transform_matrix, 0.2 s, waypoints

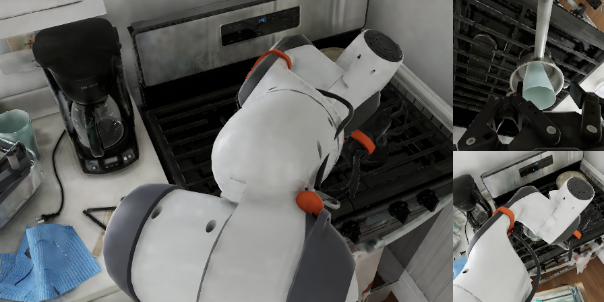R 353 -173 233, 27 19 -94, -59 81 -1, 70. Camera -243 115 969, 64 -14 -76, -22 -98 -1
matrix: -0.759 -0.592 0.270 0.353 -0.563 0.806 0.186 -0.173 -0.327 -0.010 -0.945 0.233; gripper: 0.070

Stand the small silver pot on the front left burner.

matrix: -0.772 -0.584 0.250 0.351 -0.556 0.811 0.180 -0.177 -0.307 0.000 -0.952 0.236
